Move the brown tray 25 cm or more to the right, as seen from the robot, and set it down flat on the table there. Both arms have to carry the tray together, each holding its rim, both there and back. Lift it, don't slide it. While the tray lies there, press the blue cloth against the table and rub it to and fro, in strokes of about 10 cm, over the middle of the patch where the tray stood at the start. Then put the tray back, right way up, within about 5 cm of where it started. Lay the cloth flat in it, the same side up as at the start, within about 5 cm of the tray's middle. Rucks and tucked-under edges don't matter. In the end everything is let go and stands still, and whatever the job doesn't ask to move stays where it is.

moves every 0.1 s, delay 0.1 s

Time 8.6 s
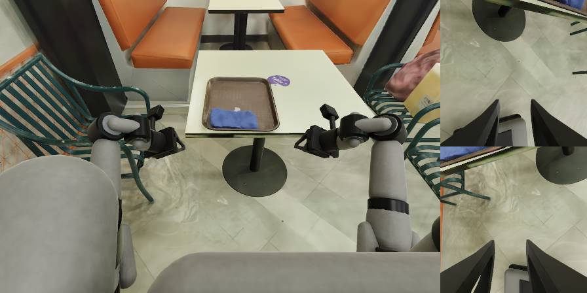C545 R563620371457576549588548503030e574599276 L470621369545576548588453492030e452597274

B519495502
B519495502
B519495502
B519496501
B518496501
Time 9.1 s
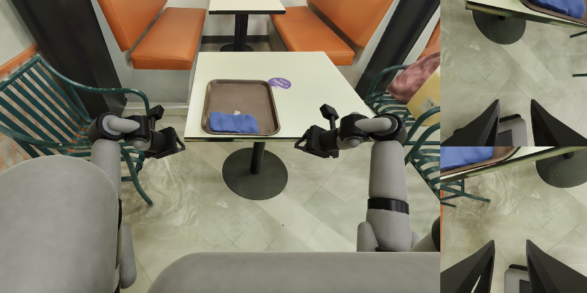C546 R561623367457576550588548502030e571602272 L467624366545576547588453491030e449600271

B518496502
B518496502
B519496501
B519496501
B519496501
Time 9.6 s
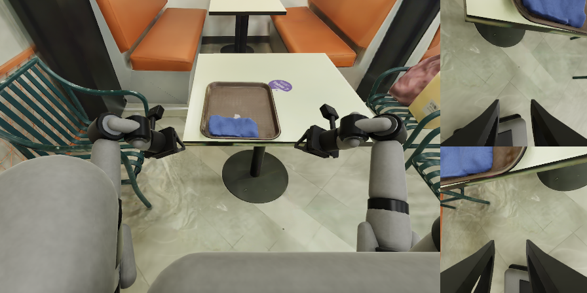C546 R561623367457576550588548502030e572602272 L468624366545576547588453492030e450600271

B519496502
B518496502
B518496502
B518496501
B519496501
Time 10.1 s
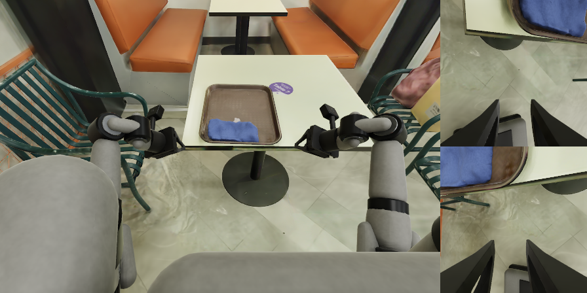C546 R562623366457576550588548502030e573601271 L469623364545576547588453491030e451599269

B519496501
B519496501
B519496502
B518496502
B518495502
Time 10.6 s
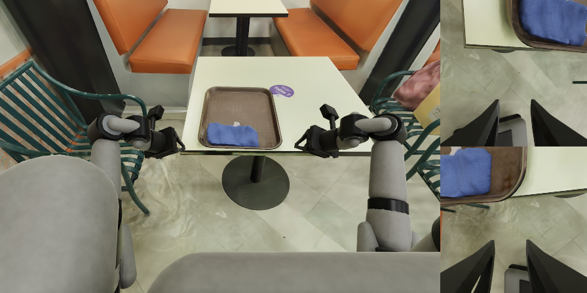C546 R562622369457576549588548502030e572601274 L468622367545576548588453492030e451598272

B518495501
B519495501
B519496501
B519496502
B519496502
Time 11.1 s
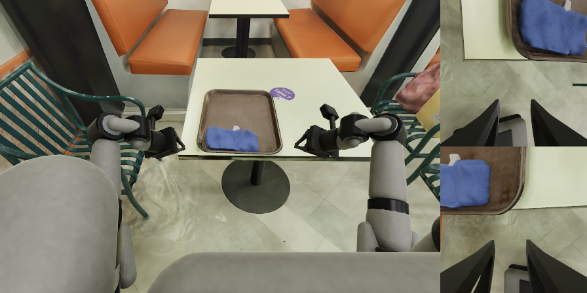C546 R561622365457576550588548502030e572601270 L468623363545576547588453492030e450599268

B519496502
B519496501
B518496501
B518496501
B518496502
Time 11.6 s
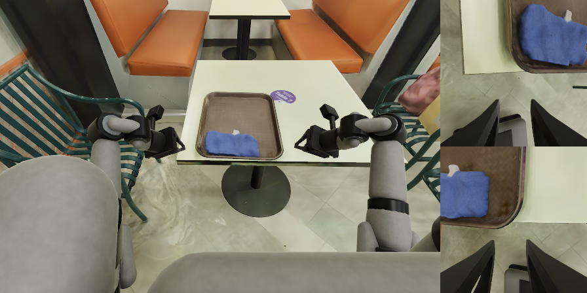C547 R562624367457576550588548502030e573603272 L469625365545576547588453492030e451601270

B518496502
B519496502
B519496501
B519496501
B519496501
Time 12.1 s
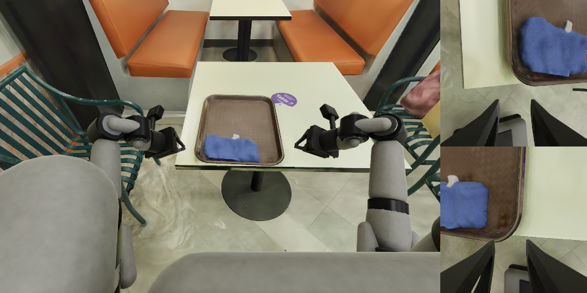C546 R565626372457576550588548502030e576605277 L472627370545576547588453492030e454603275

B519496502
B518496502
B518495502
B518495501
B519495501
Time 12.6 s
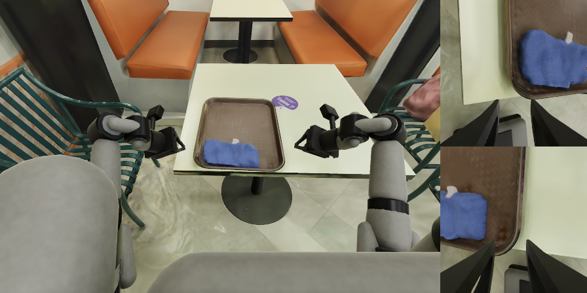C546 R562623368457576549588548503030e573602273 L468624366545576548588453492030e451599271

B519496501
B519496502
B519496502
B518496502
B518496501
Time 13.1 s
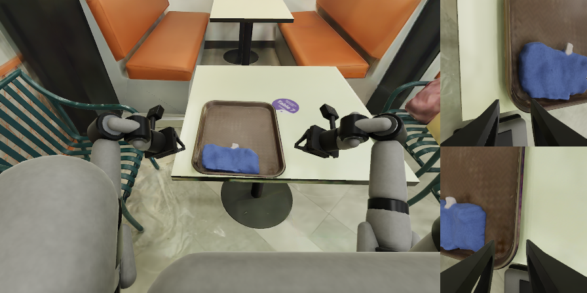C546 R560626367458576550588548501030e570605272 L467627367545576547588453491030e448603272

B518496501
B519496501
B519496502
B519496502
B519496502
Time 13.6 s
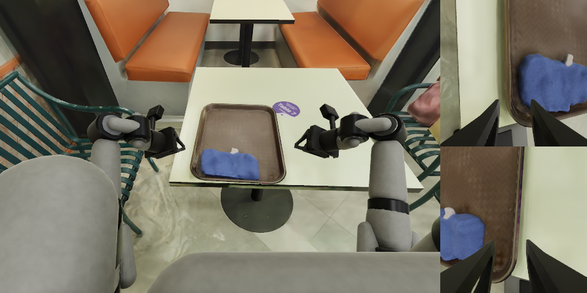C546 R562622370457576549588548503030e573601275 L469623369545576548588453492030e451599274

B518496501
B518496501
B518496501
B519496501
B519495502
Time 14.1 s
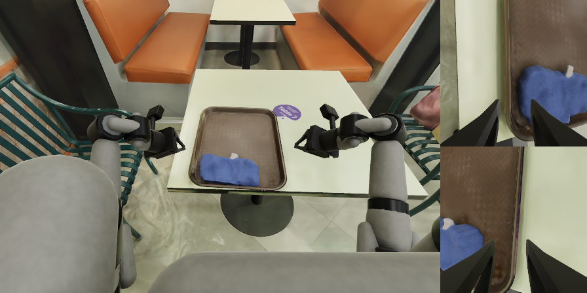C545 R562622370457576550588548502030e573601275 L469623369545576547588453491030e451599274

B519495502
B519495502
B518496501
B518496501
B518496501
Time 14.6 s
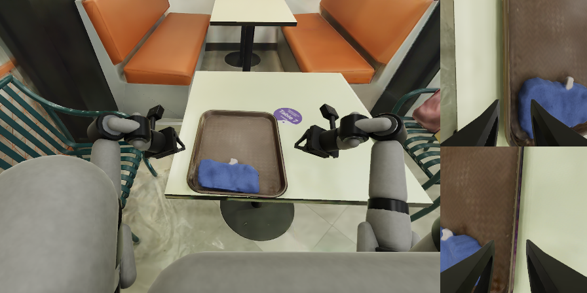C546 R557625365458576550588548502030e567604269 L464626364545576547588453491030e445601269

B519496502
B519496502
B519496502
B519496501
B518496501
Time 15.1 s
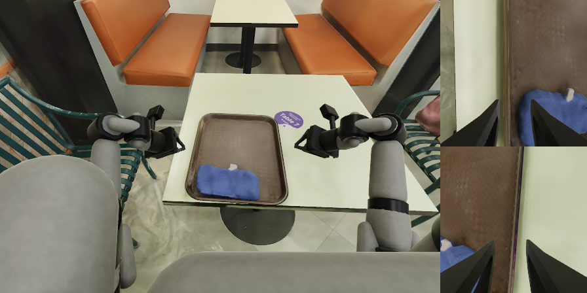C546 R562622370457576550588548502030e573601274 L469623368545576547588453492030e451599273

B518496501
B518496501
B519496502
B519496502
B519496502
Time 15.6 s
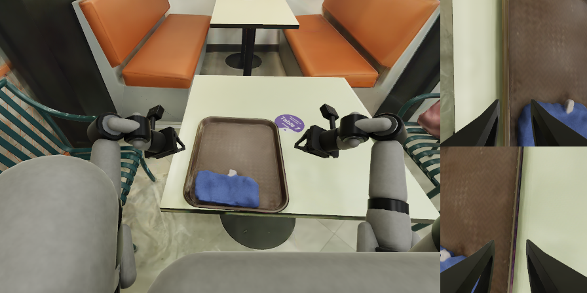C547 R566623365457576549588548502030e577602270 L473624364545576548588453492030e455600269

B519495501
B518495501
B518495501
B518496502
B514497501
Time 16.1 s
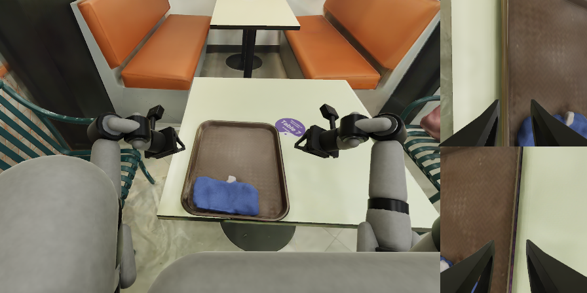C546 R560620365458576550588548502030e570599269 L467621364545576547588453491030e449597269

B509498501
hold
hold
hold
hold
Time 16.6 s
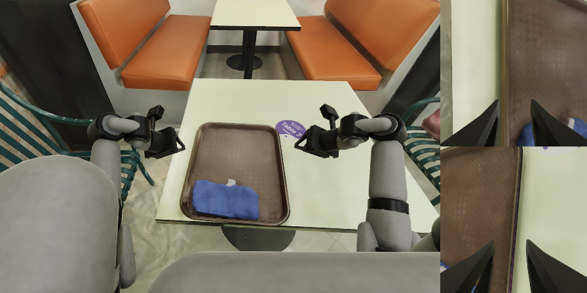C546 R564619368458576550588548502030e573599273 L471620368545576547588453491030e452596273

R493512501498503499500 L503512502497501501500
R486524502496506497500 L506525503495502503500
R480530501495505498500 L509530502494503504500
R484525501496504499500 L504522502497502504500
R492515502498503499500 L502511503
R492512501e487501499 L503510501e504501501
